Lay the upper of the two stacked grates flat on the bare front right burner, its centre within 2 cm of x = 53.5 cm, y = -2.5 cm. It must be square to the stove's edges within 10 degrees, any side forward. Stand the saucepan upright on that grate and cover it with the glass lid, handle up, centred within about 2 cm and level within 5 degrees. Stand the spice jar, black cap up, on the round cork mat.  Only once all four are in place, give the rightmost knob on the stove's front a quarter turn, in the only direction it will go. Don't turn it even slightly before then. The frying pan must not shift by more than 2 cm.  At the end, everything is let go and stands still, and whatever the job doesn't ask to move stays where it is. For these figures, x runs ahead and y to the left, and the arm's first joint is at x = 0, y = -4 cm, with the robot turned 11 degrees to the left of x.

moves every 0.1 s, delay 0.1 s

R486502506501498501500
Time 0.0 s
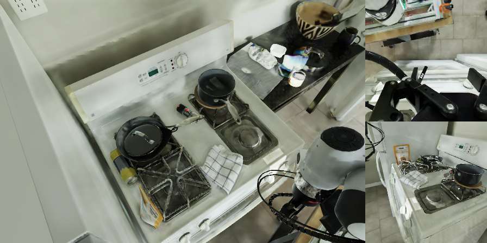C558 R582691290506598481415495447088e680614242

R473505512502496501500
R470505513502495501500
R463506516502494500500
R458505519503493500500
R453505522503492501500
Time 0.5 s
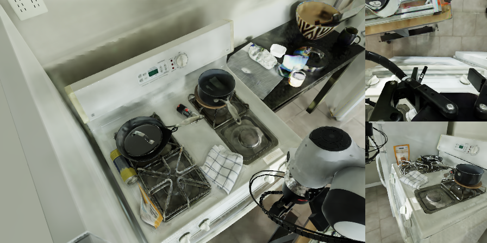C558 R573693294505599484417495444088e674611246

R463503517503493500500
R462504518502493500500
R460504520503492501500
R454504522504492501500
R465503518503494501500
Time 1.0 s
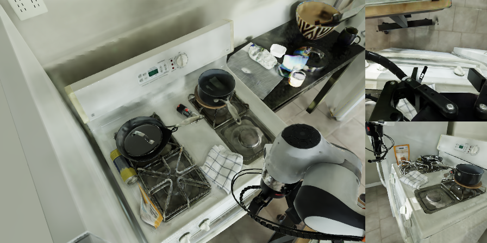C558 R560695299504599487422495437088e663606254

R463504518503493500500
R460504521503493501500
R454504523504492501500
R464503519503494501500
R462504520502494501500
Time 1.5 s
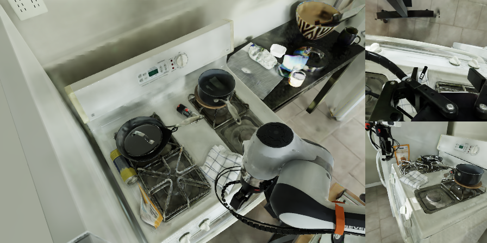C558 R547698304504600491427497432088e652604262

R460505522503494501500
R454505525503493502500
R464504520503494501500
R462506520502494501500
R460506521502494501500
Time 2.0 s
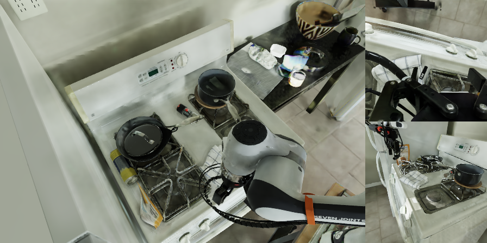C558 R535700310503600494431498428088e641604271

R454506524503494501500
R463505519502495501500
R461506520502495501500
R459508521502495501500
R454508523502495502500
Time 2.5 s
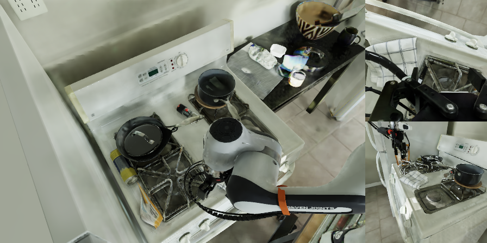C558 R523703316502600497435499424088e631606279

R463506519502496501500
R461508519501497501500
R458509520502497501500
R454509521502497501500
R462507516
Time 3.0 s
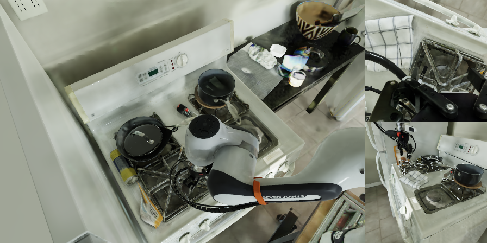C558 R510707322501600499439500421088e621610286

R463508515
R467508513
R469506513501500501500
R472506511
R477504510
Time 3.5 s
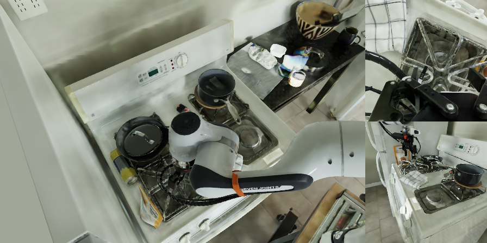C558 R500711326500600499441499419088e612615293

R481503509
R484501508
R487501507
R489500507
R490501507
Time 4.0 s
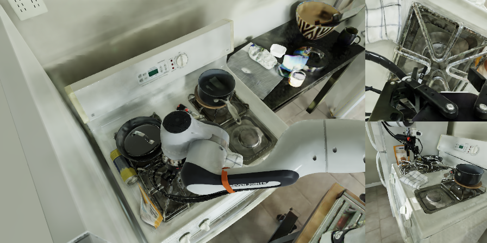C558 R494712328498600499441498419088e608619296

R491501507
R493500506501501497500
R496499505501501497500
R498497504501502498500
R500497503502502498500
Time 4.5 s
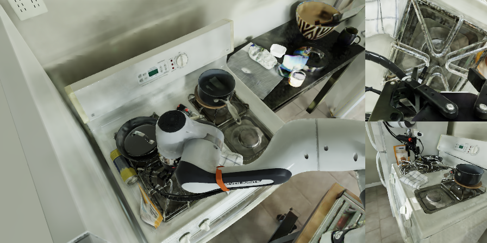C558 R491714329498600498442498419088e605621297

R501496503502502498500
R502496503502501498500
R501497502
R501498502
hold
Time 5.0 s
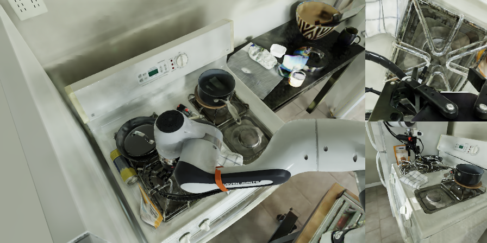C558 R491712330500600500441500419088e605621297

hold
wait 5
R500512500
R500521500500501500500
R499525501
R499527501
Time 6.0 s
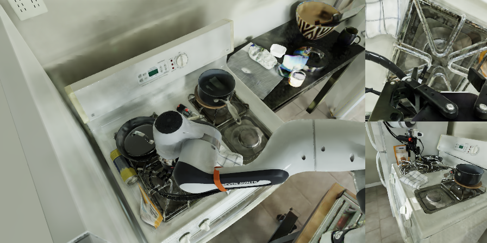C558 R492716330502600500440501420088e604623297

R498525501
R498522501
R499518500
R499512500
R499510500
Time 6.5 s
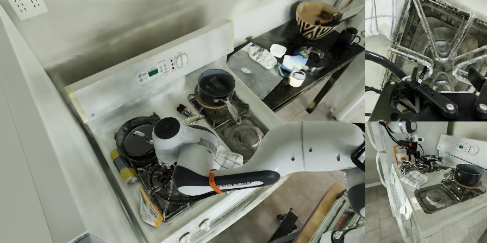C558 R492723330503600499440501420088e602625299

R499509500
R500511500
R500510500
R500510500
R500509500
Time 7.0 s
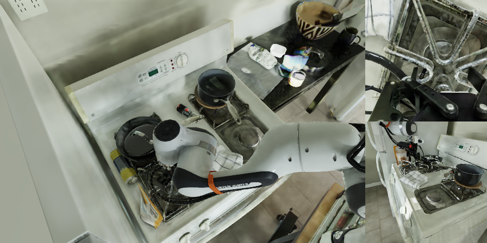C558 R492726330502600499440501420088e601625299

R500507500
R500505500
R500504500
R500503500
R501502500501501502460
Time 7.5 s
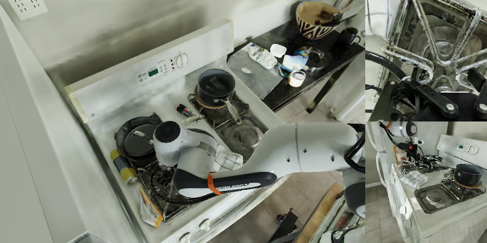C558 R491728330501600500440500420088e601626299

R502500500500500501460
R502498500500500501460
R502496500500500501460
R502497499500500500460
R502497500500500500460
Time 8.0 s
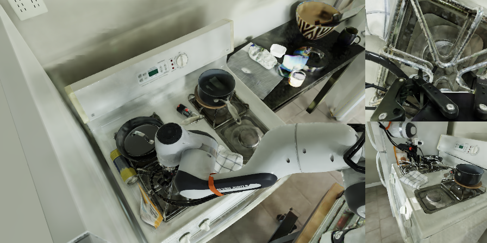C558 R491729330500600500440500420071e601625299

R501497500500500500460
R501497500
R501497500
R501497500
R501497500
R501497500
R500497500
R500497500
R499498500
R499498499
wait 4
R502486496
R505472493
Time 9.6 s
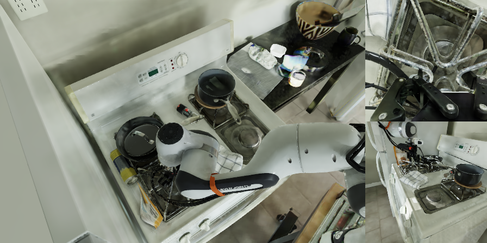C558 R492728330500600501440501420071e603624298

R517458488499499497490
R528449483499498496490
R539457489499497496490
R547470497500497497490
R553483505500497497490
